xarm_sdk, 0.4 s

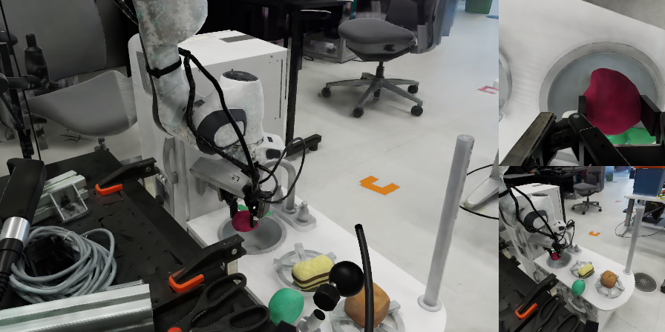R 573 200 58, 4 4 -100, -34 94 3, 53. Camera 125 -512 663, 48 73 -49, 84 -54 0
arm.set_servo_cartesian([573.1, 200.3, 58.1, 178.4, 2.9, -160.2])
arm.set_gripper_position(520)

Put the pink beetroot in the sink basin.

arm.set_servo_cartesian([579.7, 202.7, 4.5, 180.0, 3.9, -161.4])
arm.set_gripper_position(132)
